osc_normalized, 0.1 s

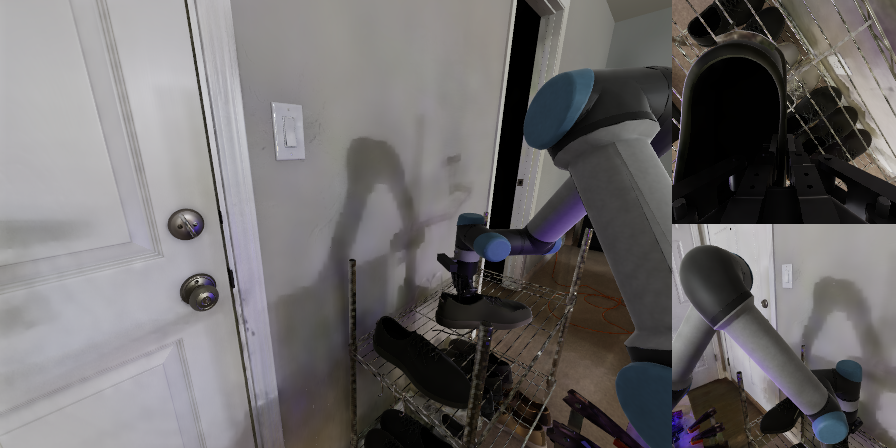R 558 -251 -36, 2 -2 -100, 85 -53 3, 6. Camera 154 553 466, 79 -55 -26, -58 -81 -4

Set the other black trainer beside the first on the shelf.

[0.012, 0.034, -0.001, -0.001, -0.003, -0.081, 1.00]
